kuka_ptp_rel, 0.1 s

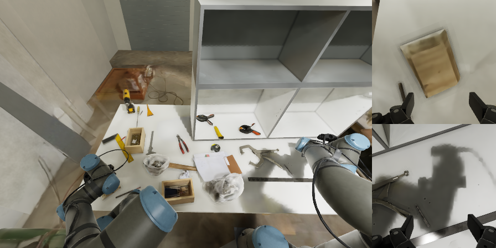R joints -123 -99 -111 -43 97 -18, 432 -748 160, 33 -8 -94, -24 -97 0, 88. L joints -37 -62 -153 -51 85 -55, 271 440 55, 12 4 -99, 94 30 13, 88. Camera -88 1 966, 69 2 -73, 4 -100 1

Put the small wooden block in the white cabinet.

R: GRIP(87.2)
L: PTP_REL {A1 -0.17, A2 -0.78, A3 -0.45, A4 1.26, A5 0.01, A6 -0.17}
